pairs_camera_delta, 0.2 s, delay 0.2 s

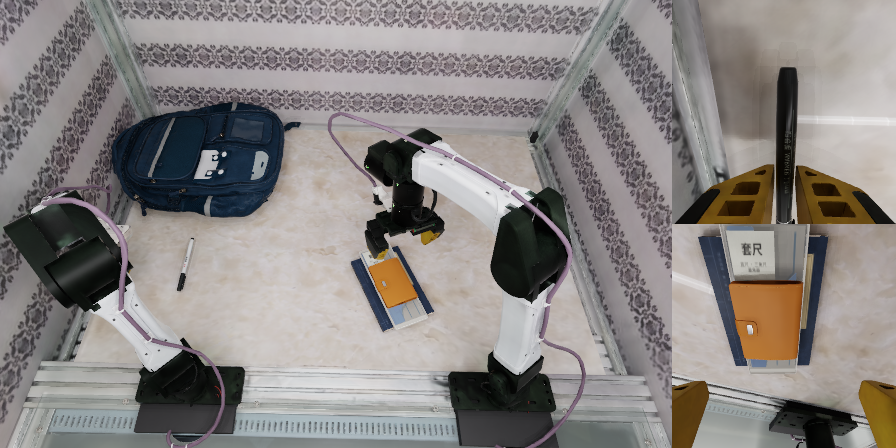R 139 48 857, 5 70 71, 93 -29 22, 92. L -484 120 912, -2 57 82, 100 2 1, 9. Camera 870, 3 -56 -83

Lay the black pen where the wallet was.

R: position x=+0 y=+0 z=+0 grip=+1 | L: position x=-3 y=+10 z=+16 rotation rx=+0.1 ry=-0.5 rz=+0.0 grip=-9
